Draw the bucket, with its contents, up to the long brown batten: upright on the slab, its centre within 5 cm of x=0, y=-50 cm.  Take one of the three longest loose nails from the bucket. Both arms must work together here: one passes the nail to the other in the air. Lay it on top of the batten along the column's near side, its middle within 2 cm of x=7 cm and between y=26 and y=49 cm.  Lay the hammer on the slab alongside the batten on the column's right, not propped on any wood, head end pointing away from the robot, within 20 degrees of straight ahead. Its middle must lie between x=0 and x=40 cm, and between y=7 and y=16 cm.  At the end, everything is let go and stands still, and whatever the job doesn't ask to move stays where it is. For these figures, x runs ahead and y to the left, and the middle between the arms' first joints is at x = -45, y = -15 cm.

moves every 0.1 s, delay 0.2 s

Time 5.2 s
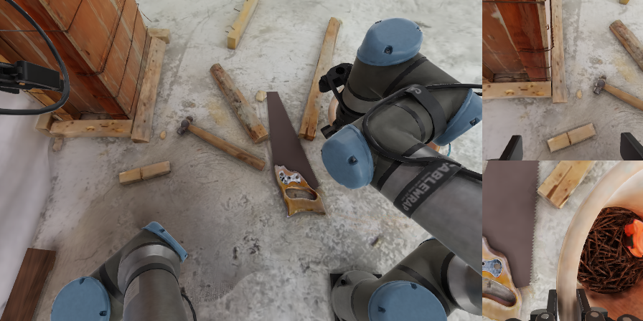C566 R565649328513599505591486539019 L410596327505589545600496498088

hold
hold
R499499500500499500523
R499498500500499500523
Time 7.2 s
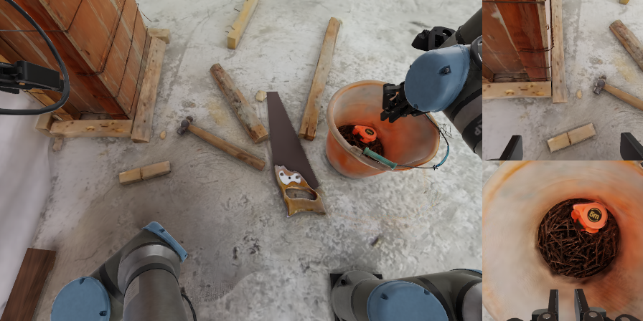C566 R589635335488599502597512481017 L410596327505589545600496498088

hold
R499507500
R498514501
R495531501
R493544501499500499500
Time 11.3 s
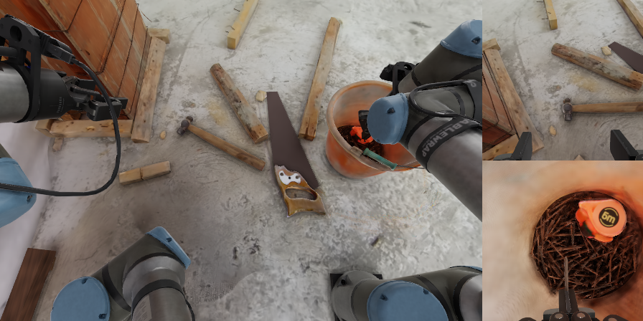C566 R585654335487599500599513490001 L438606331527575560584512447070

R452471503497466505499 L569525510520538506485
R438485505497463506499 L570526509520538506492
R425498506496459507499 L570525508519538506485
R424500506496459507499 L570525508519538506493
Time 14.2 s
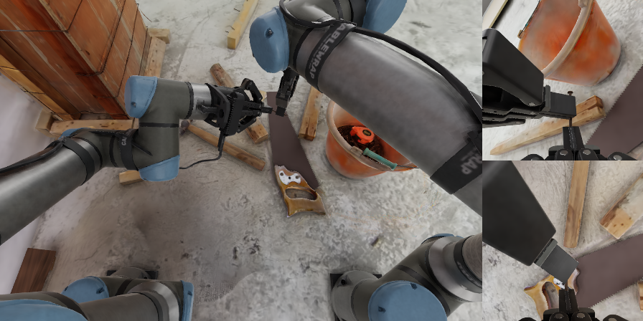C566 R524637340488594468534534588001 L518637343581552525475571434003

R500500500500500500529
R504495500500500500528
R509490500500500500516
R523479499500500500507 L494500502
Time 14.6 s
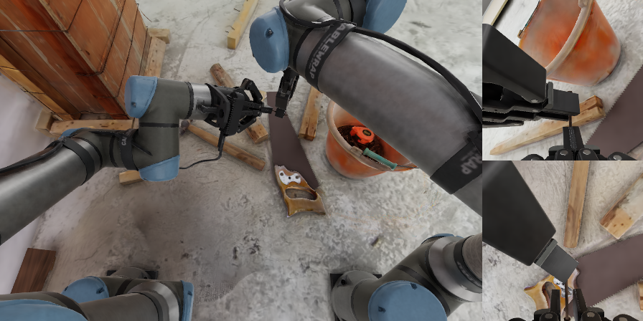C566 R524637340488594468534534588020 L518637343581552525475571434003

R533471498 L488500504
R544468493501500500515 L470501508499495499498
R547471489501499500512 L457503511498491497498
R550474485501499500525 L445508508495479493498
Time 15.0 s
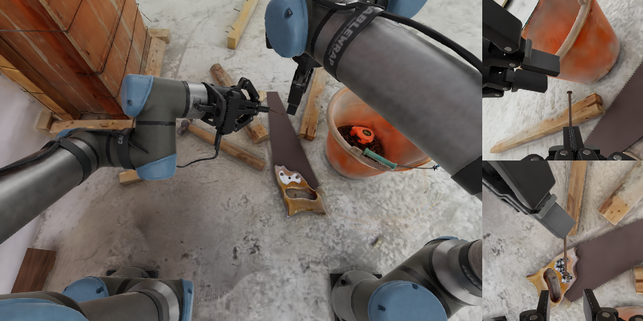C566 R533630339488594467534535587033 L515637344581552525475571434003

R549476484500500500514 L443512504493471489498
R549476483500500500526 L441515498491463487498
R550476483500500500518 L440516498491461486498
R548476484500500500525 L440516497491459486498
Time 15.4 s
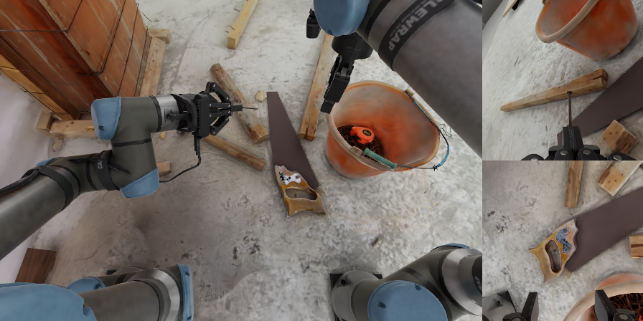C566 R548621335488594468533534588053 L499639347578548540495568427003

R547477485501500500513 L440517497490459485498
R535483489501500500516 L439517497490459485498
R525488492501500500505 L439518496490459485498
R511494497500500500505 L438518496491459485498
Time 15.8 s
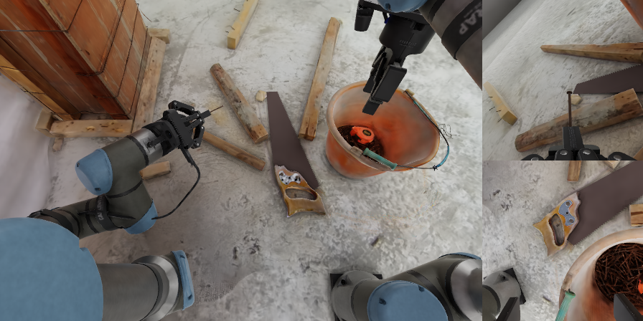C566 R567612328488594468534535588083 L474645346554542573549554432003

R505496498 L439518495490459485498
L438518496490459485498
L439517495490459486498
L437518498491460486498
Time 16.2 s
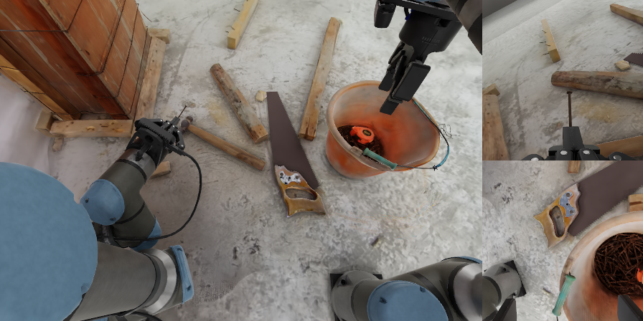C566 R571610327488594468534534588088 L452652345520545587586534463002

L435520500491460486498
L431522505491459486498
L429523507491459486498
L428524512491461486498
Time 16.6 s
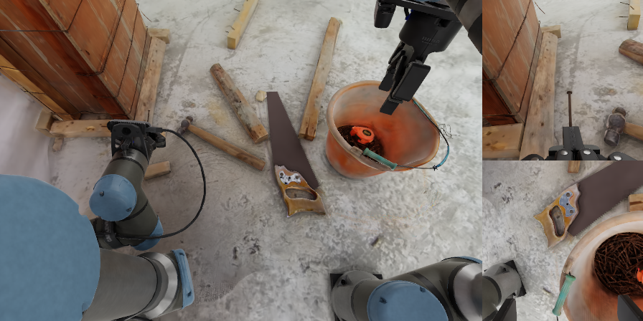C566 R571610327488594468534534588088 L428659344485555582598515508002

L427525515492463486498
L436523517493469489498
L445520516494474491498
L463514512496483494498
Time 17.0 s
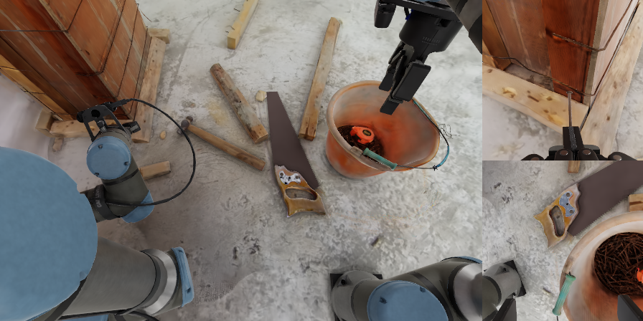C566 R571610327488594468534534588088 L403667349460568561585503553002

L474509508497489496498
L489505503499495498498
L495502502
hold
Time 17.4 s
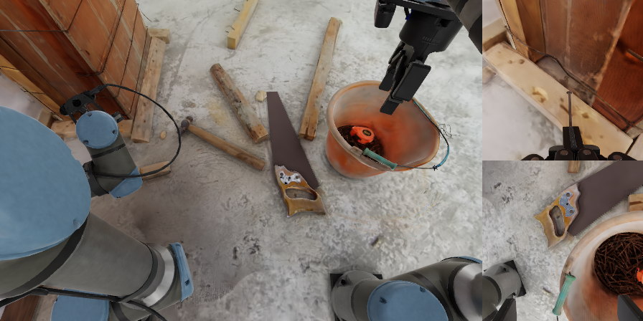C566 R571610327488594468534534588088 L390672353454574549573500569002

hold
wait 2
L498506503
L496511506
L493520511
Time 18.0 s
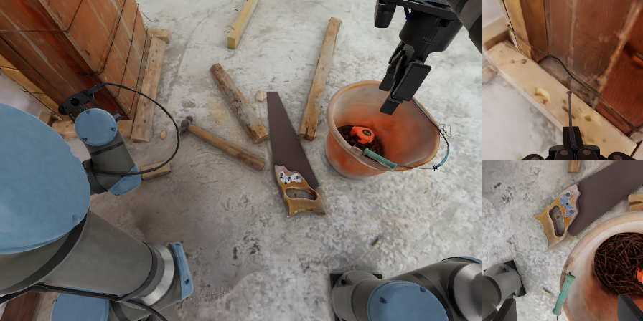C566 R571610327488594468534534588088 L389673353453575548571499570002

L491526514
L491525513
L493520510
L496509505
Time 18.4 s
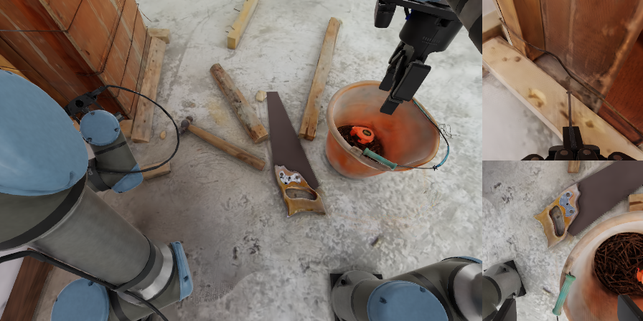C566 R571610327488594468534534588088 L386680357453574548571499570002

L498504503
hold
hold
hold
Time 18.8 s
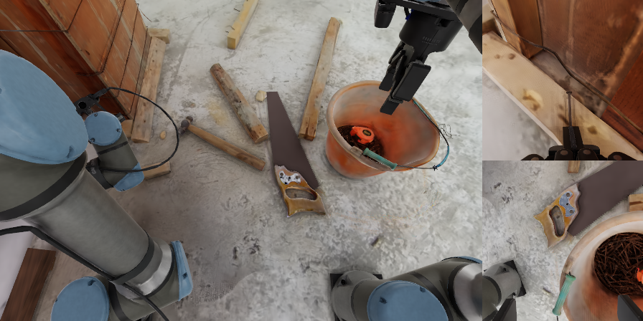C566 R571610327488594468534534588088 L385683359453575548571499570002

L500500500500501500520
L500500500500501500520
L503495496500500500520
L506490493500500500507
L511480486
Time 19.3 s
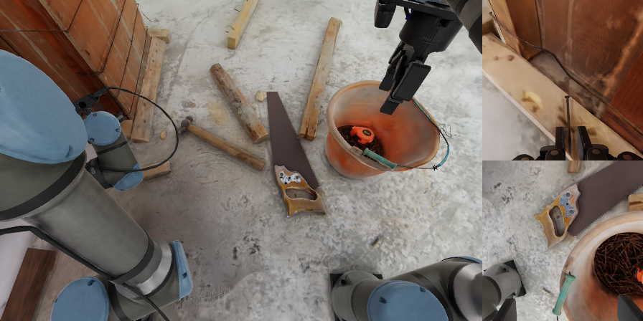C566 R571610327488594468534534588088 L385683359454574548572499570019

L514473482
L513475483
L510481487
L505492494
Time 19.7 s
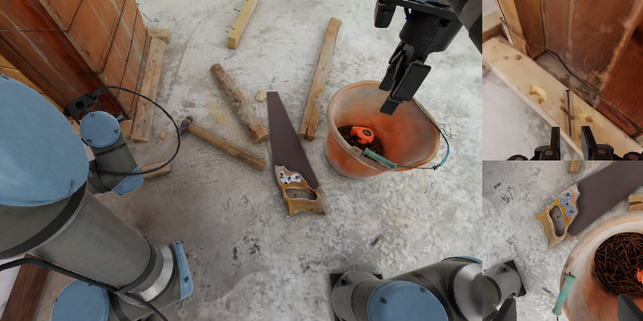C566 R571610327488594468534534588088 L388678355454575548572500570022

L503496497
hold
hold
L507500499499499500500
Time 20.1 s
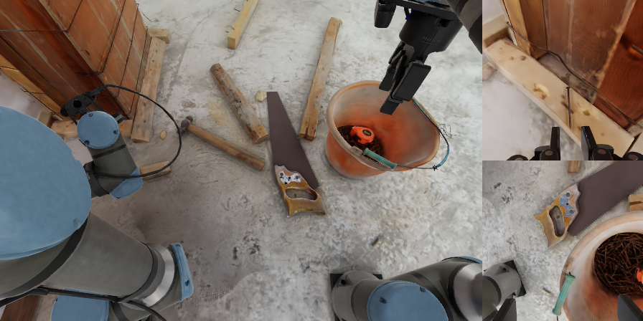C566 R571610327488594468534534588088 L390673352454574548572499570022

L513499499
L531496498499497499511
L544494498499496499511
L563493497499495498521
L570494497499494498510
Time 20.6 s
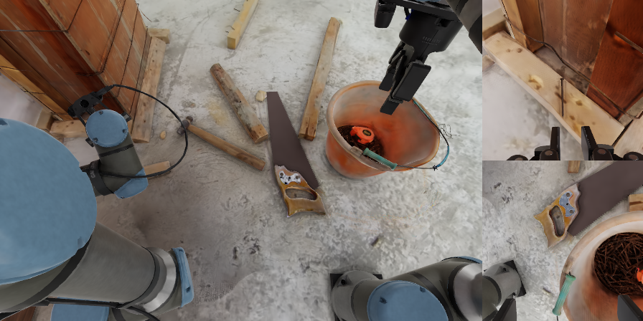C566 R571610327488594468534534588088 L395673351453575546571500571023

L577496498499494497518
L577498499498493498508
L578503502498493498513
L577507503498493498505
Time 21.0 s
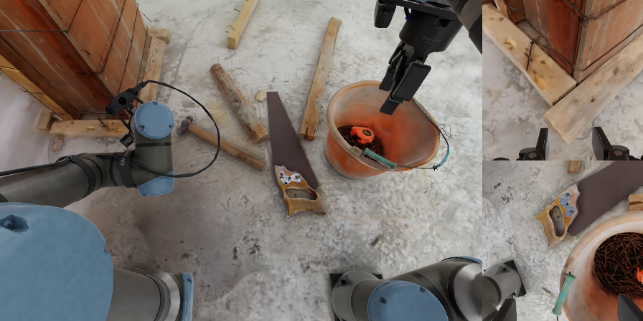C566 R571610327488594468534534588088 L423671350452578541564500577047

L577512506499493497506
L575513507498493497500
L567515508498494497500
L558514507498495498500
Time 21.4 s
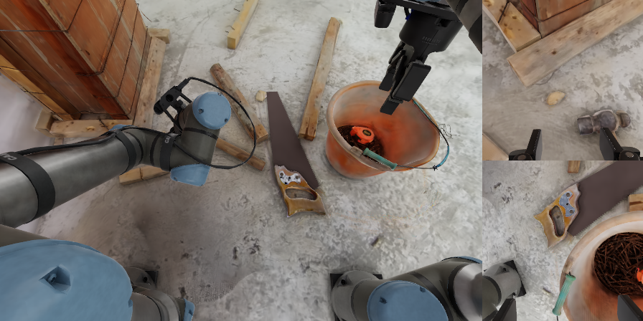C566 R571610327488594468534534588088 L450674351451580534557500582057

L539511505499497499500
L527507504500497499500
L511504502
L506502501
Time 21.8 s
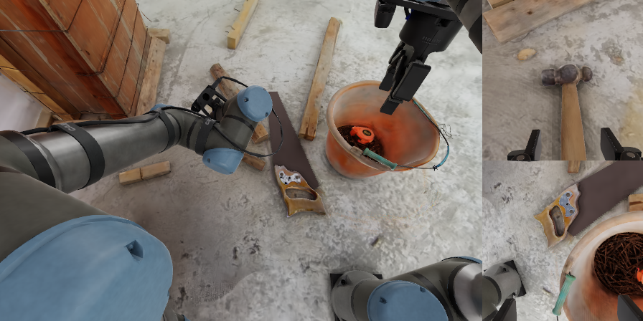C566 R571610327488594468534534588088 L470678353451582530552500585058

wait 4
L498503502
L496507502499499500500
L490517505500498500500
L485525507500497500500
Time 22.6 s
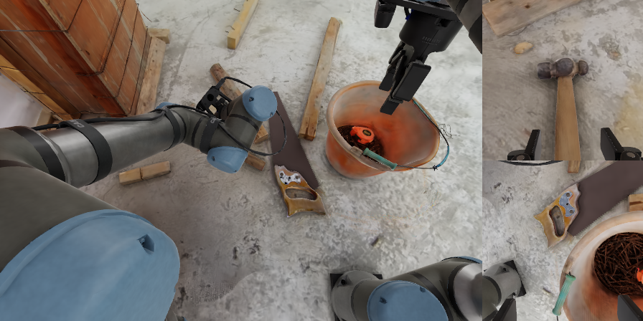C566 R571610327488594468534534588088 L471679354451582530551500586058

L482530509
L482529509
L486522506
L490515504
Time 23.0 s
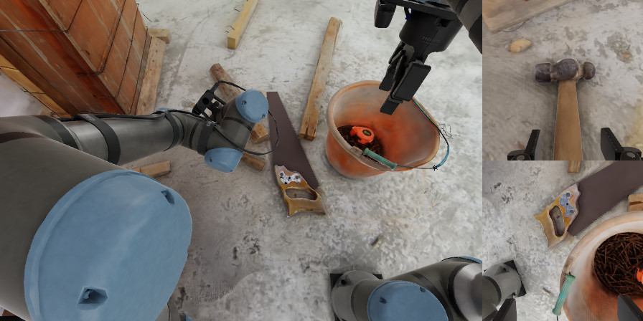C566 R571610327488594468534534588088 L467688357450582528549499587058

L495507501499500500460
L498504500499500500460
L499501500500500500460
L500500501500500500460
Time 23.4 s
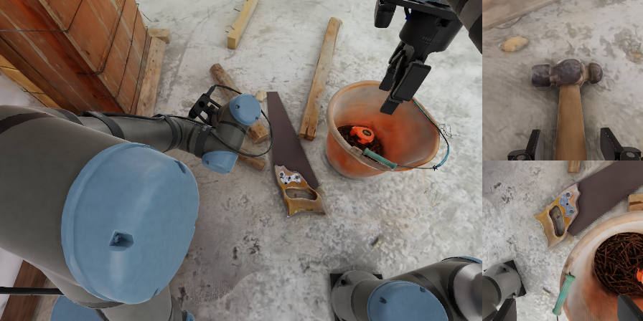C566 R571610327488594468534534588088 L463693358450582528549500587049

L499500500500500500474
L499500500500500500474
L499493500500500500474
L499486500
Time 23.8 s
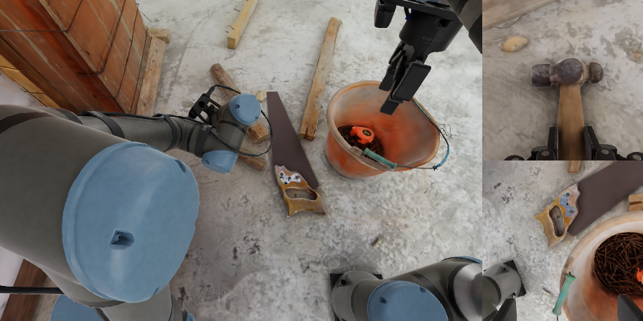C566 R571610327488594468534534588088 L463693358450582528549500587027

L497471505500503500490
L495462511501507500490
L487467527501518500490
L481479539501527500490
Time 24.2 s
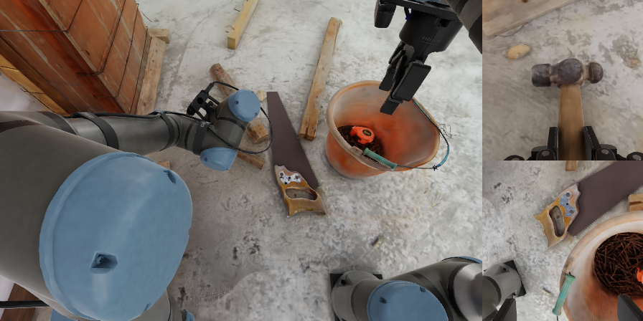C566 R571610327488594468534534588088 L463689358450582528549501587027

L472491553500538500490
L469495558500542500490
L466499562500545500490
L467500563500545500490
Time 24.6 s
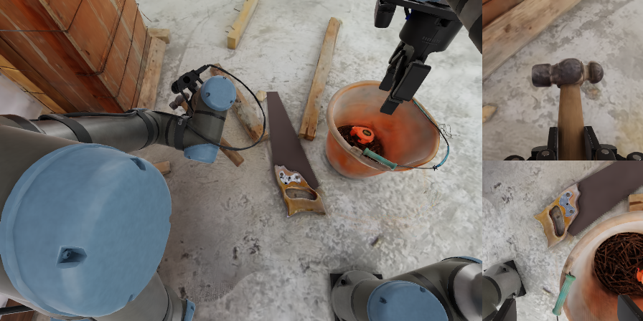C566 R571610327488594468534534588088 L455680374464582545578500563027

L469508557500539500490
L472513552501533500490
L481516535501520500490
L487510524501513500490
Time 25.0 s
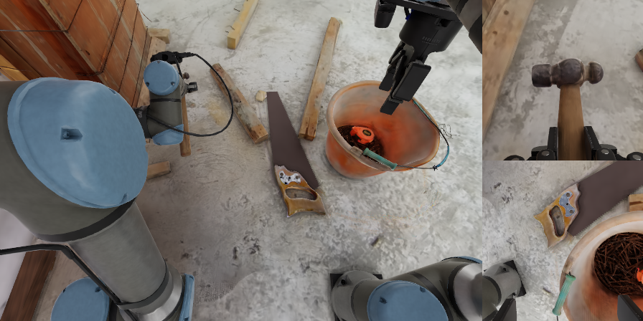C566 R571610327488594468534534588088 L444681395492582556599500515027

L496505510500504500490
L497501505
hold
hold
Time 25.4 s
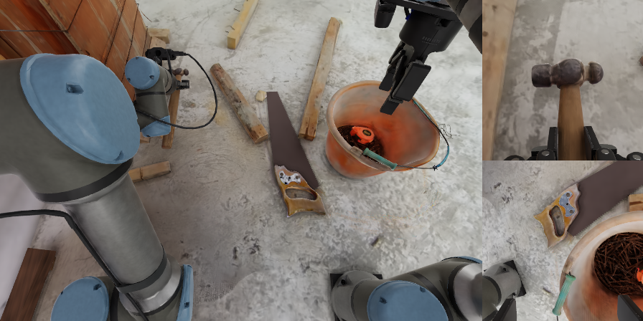C566 R571610327488594468534534588088 L440685403501582557600500499027

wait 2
L500503501
L500506501
L500514501
L500519500
L501519500
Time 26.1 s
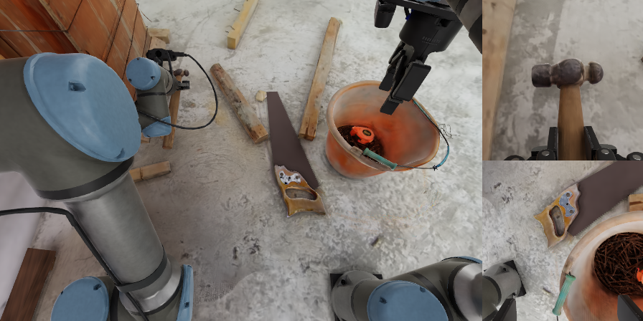C566 R571610327488594468534534588088 L440687403501582557600500499027

L501513499
L501506500
L500502500
hold
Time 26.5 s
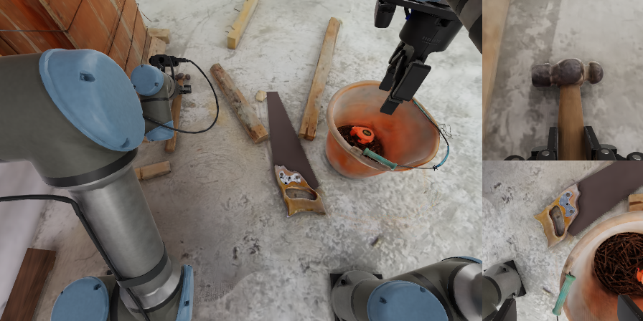C566 R571610327488594468534534588088 L440692403501582557600500499027

hold
L500500499500500500529
L500500499500500500529
L500496496500500500529
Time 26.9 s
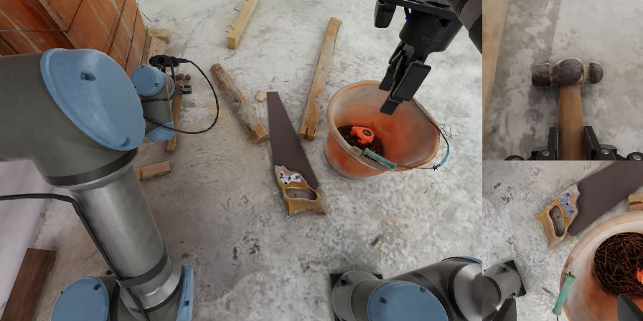C566 R571610327488594468534534588088 L440692403501582557600500499027

L500492494500500500520
L500480485500500500507
L499471479
L499458470500501500515
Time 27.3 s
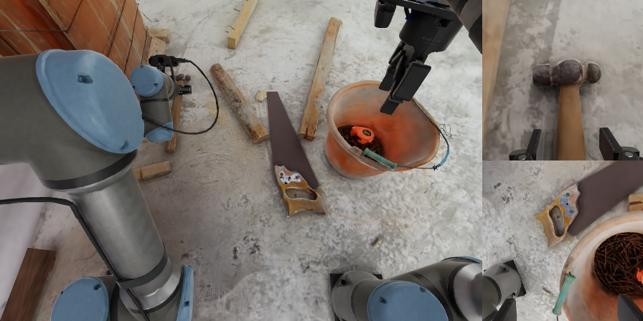C566 R571610327488594468534534588088 L440691402501582557600500500055

L499452467500501500515
L500454467500500500528
L500460471500500500515
L500473480500500500517
